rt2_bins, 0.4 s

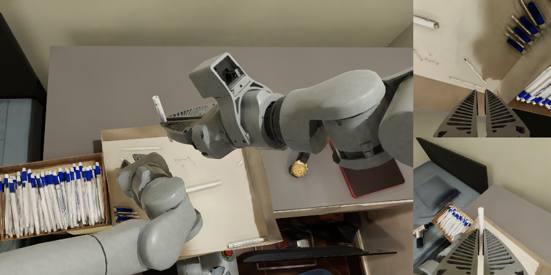R 610 -30 322, 36 47 -80, 66 -74 -14, 8. L 628 47 68, 52 20 -83, -43 90 -6, 16. Camera 372 27 881, 34 -19 -92, -14 -98 15

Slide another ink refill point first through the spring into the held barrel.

0 128 128 128 128 128 128 245 137 133 114 138 125 124 217
